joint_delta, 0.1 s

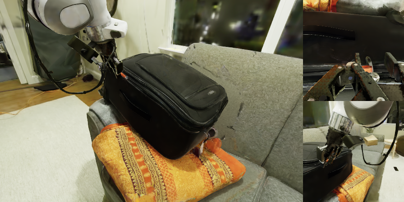R joints 16 24 5 -122 16 172 5, 634 235 393, 36 24 -90, -3 97 24, 44. Camera 325 -311 593, 61 63 -47, 73 -68 4

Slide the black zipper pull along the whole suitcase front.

R495507502510499482495501
